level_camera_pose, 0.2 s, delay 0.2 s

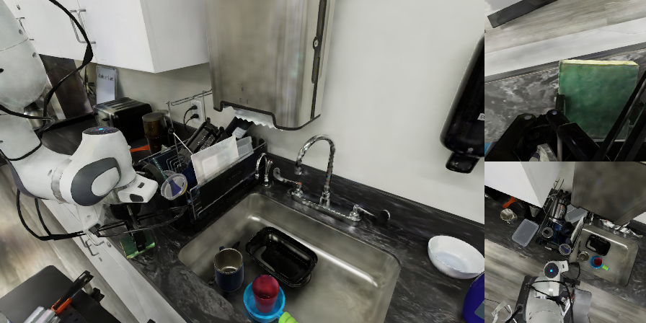R -323 546 500, -2 100 0, -61 -1 80, 64. Camera 742, -2 51 86, 100 4 0
R419637375498600500439499580064

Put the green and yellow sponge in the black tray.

R420636374499600499439500579024
